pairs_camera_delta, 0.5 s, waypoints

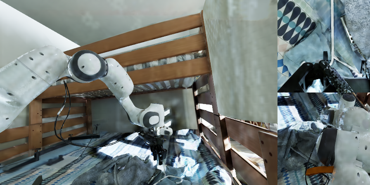R 115 411 677, 3 100 -1, -48 2 88, 48. Camera 503, -9 -99 11

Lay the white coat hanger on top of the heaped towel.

position x=-3 y=+128 z=-5 rotation rx=-0.1 ry=-0.6 rz=-0.2 grip=-22
